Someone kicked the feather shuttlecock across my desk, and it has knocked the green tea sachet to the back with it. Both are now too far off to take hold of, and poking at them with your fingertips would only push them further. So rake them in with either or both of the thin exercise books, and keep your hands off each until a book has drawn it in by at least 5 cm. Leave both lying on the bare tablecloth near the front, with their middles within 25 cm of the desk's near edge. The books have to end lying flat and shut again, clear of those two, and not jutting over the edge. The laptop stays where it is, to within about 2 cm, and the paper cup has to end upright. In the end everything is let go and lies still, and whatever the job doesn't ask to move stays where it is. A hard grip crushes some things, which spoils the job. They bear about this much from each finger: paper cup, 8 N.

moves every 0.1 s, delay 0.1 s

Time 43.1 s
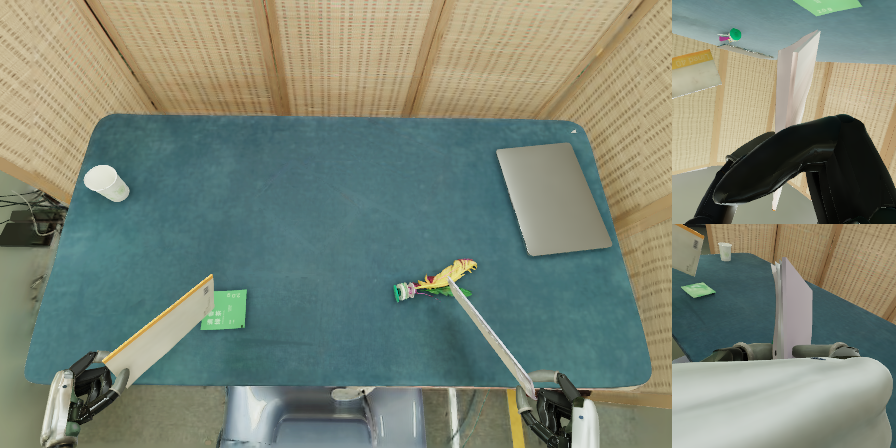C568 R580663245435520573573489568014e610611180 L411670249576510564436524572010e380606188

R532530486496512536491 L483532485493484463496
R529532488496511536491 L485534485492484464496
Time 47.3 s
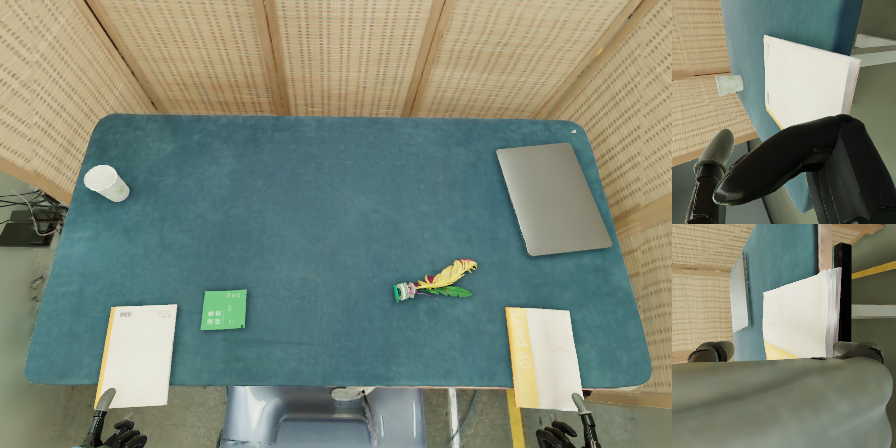C568 R616702234534541585497591458088e608579223 L398701233476542588503591458090e391578233

R499501527 L500500529
R499500525 L500500525
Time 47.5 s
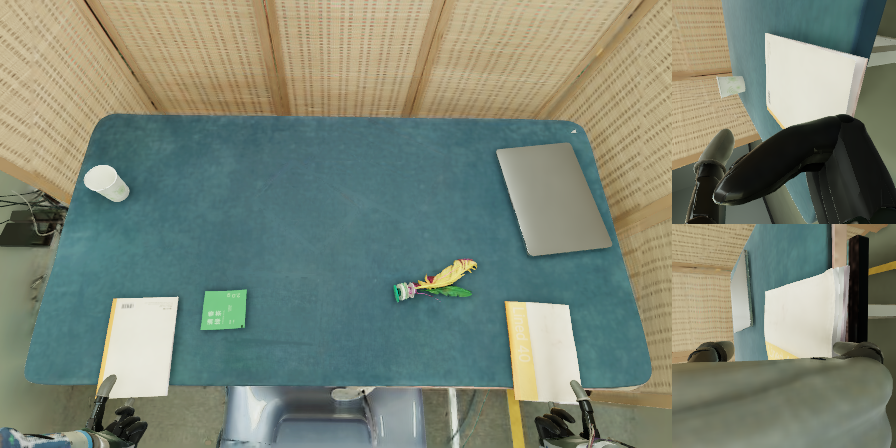C568 R616702239534541585497591458088e606579227 L397701239476541588502591458090e393577235

R499499521 L501500521
R499499518 L501500517
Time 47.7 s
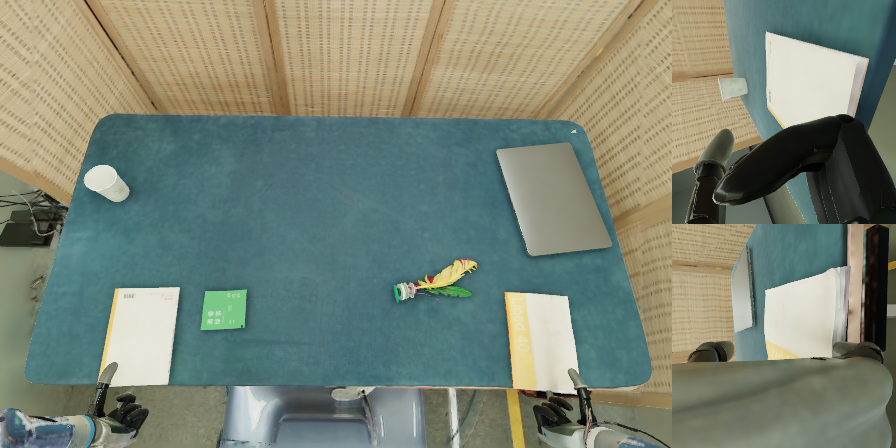C568 R616702244533541585497590457088e604579230 L396701244476541588502591458090e395576237

R499499517 L501500516
R499500510 L501500509
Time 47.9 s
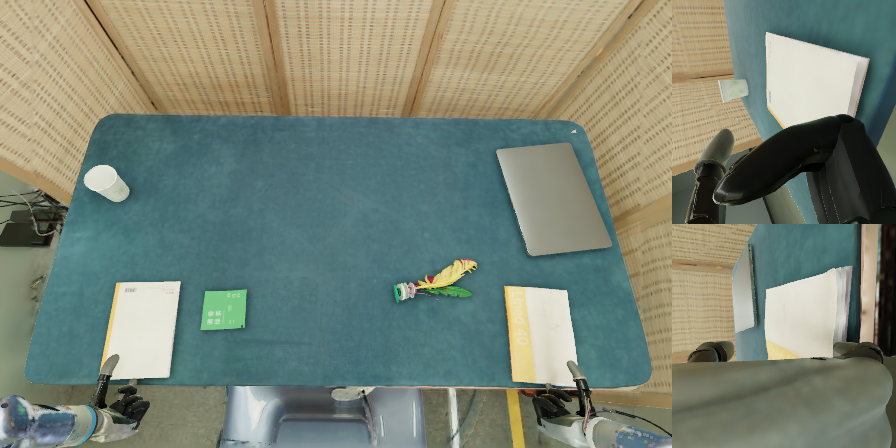C568 R616701247533541585498590457089e603579232 L396701248476541588502591458090e396575238

R499500503 L502500503
L502500499
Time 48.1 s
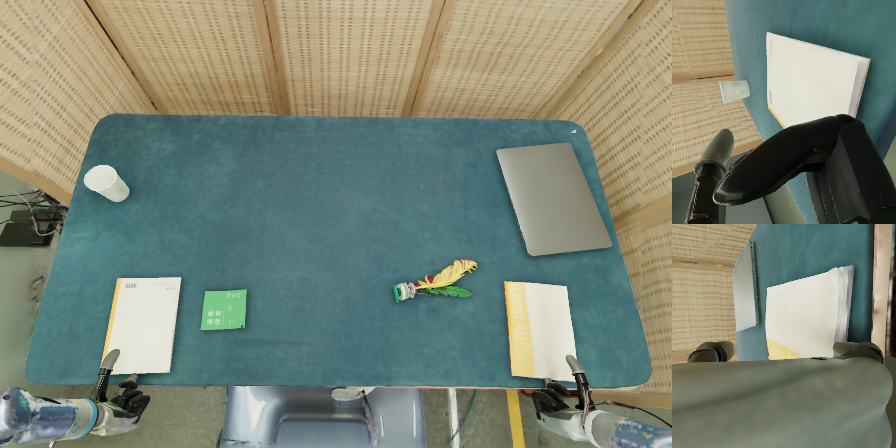C568 R616701249532541585498591458089e602579233 L396701249476541588502591458090e397575239

hold
hold
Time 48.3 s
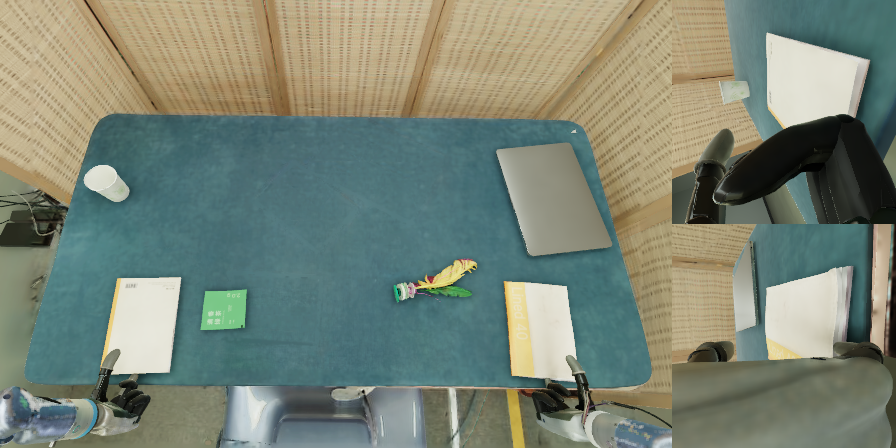C568 R616701249532541585498591458089e602579233 L397701249476541588502591458090e397575239

hold
R499497491 L501497491
R499492483 L501492482
R500478475 L500478475
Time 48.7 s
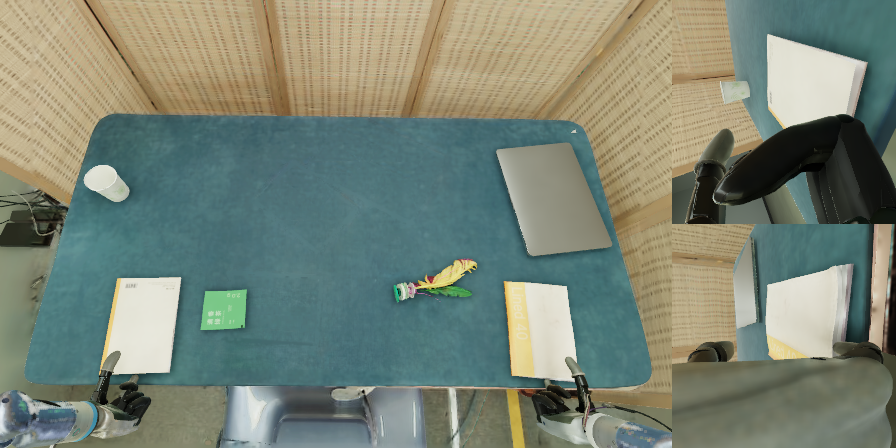C568 R615700247531541586499591458089e602577232 L397700247477541588503591458090e396574238

R500466474 L499466475
R500467478 L498467480
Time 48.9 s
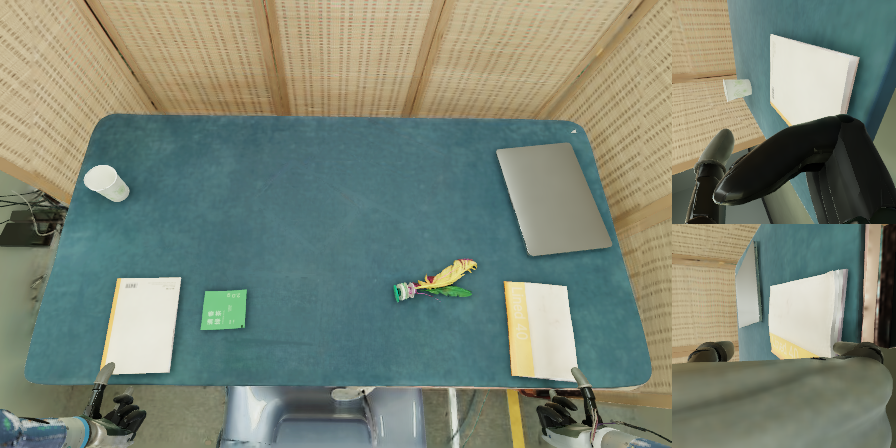C568 R615695242531541586498591458089e603573229 L398694242477542588503591458090e396569234

R500473484 L498473485
R499485493 L499486492
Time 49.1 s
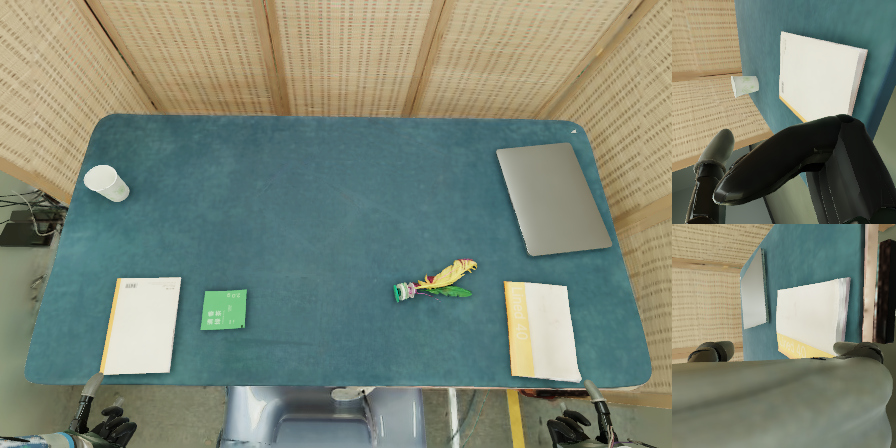C568 R615689238532541585498590457089e603567226 L398688238477541588503591458090e396563230

R500494499 L499496496
hold
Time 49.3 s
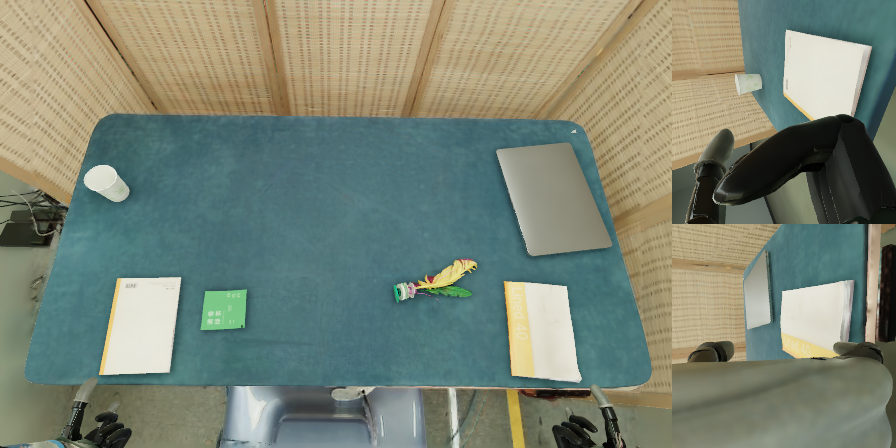C568 R615687237532541585498590457089e602565225 L397686237476541588503591458090e396560228

hold
hold
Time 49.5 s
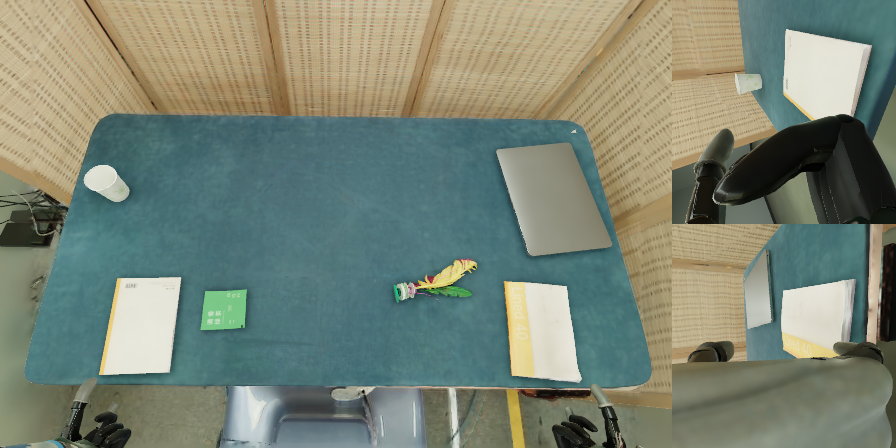C568 R615687237532541585498590457089e602564225 L397686237476541588503591458090e396560228

hold
hold
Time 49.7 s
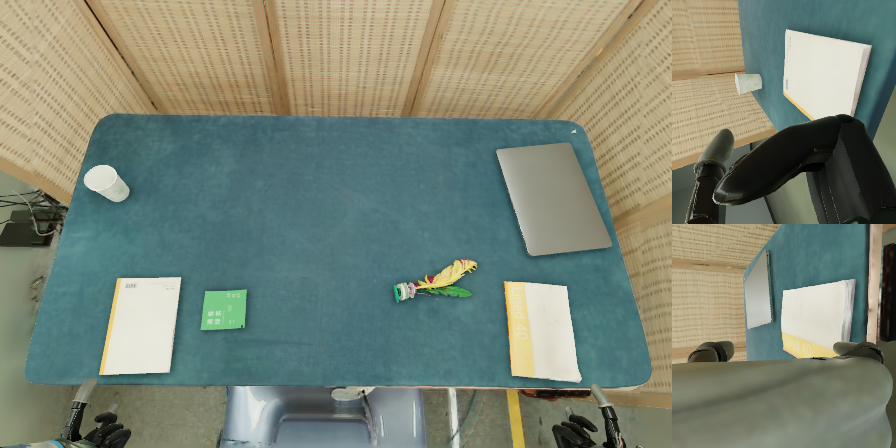C568 R615686237532541585498590458089e602564225 L397686237476541588503591458090e396560228

hold
hold
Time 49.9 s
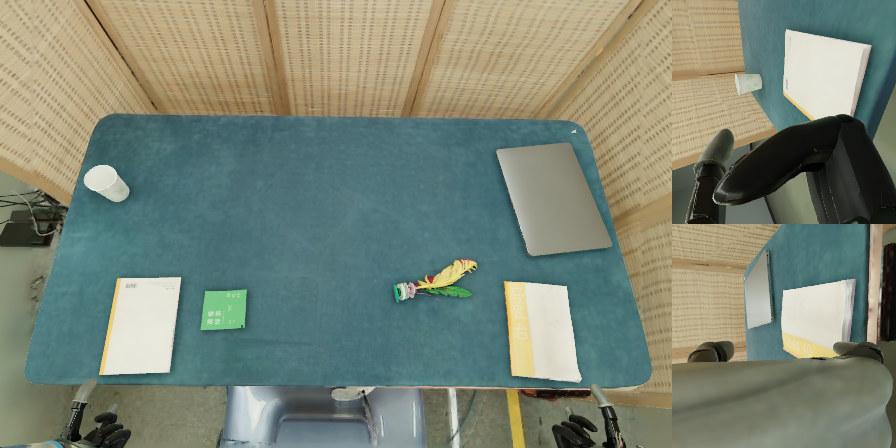C568 R615686237532541585498591458089e602564225 L397686237476541588503591458090e396560228

hold
hold
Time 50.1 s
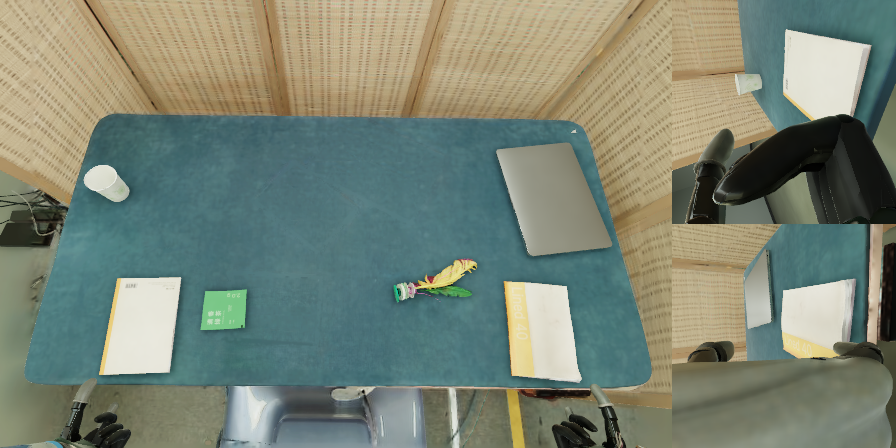C568 R615686237532541585498591458089e602564225 L397686237476541588503591458090e396560228

hold
hold
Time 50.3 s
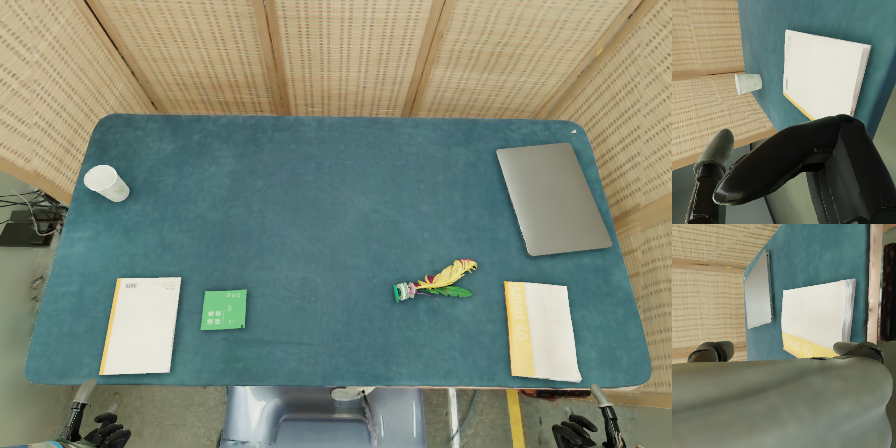C568 R615686237532541585498591458089e602564225 L397686237476541588503591458090e396560228

hold
hold
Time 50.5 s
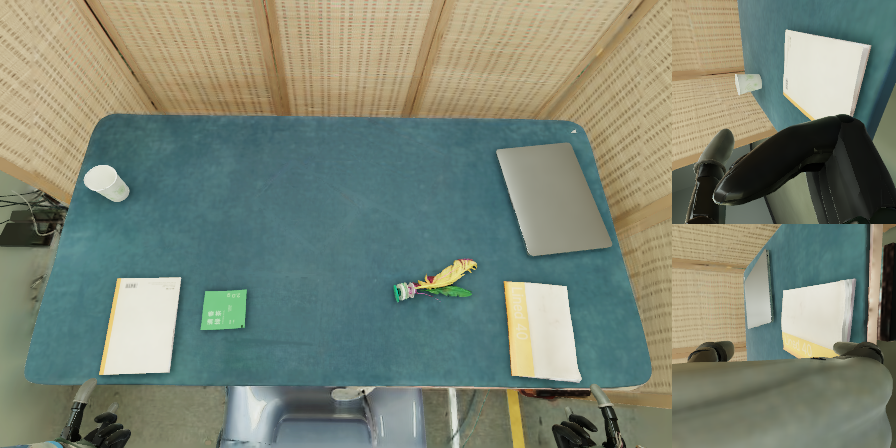C568 R615686237532541585498591458089e602564225 L397686237476541588503591458090e396560228

done
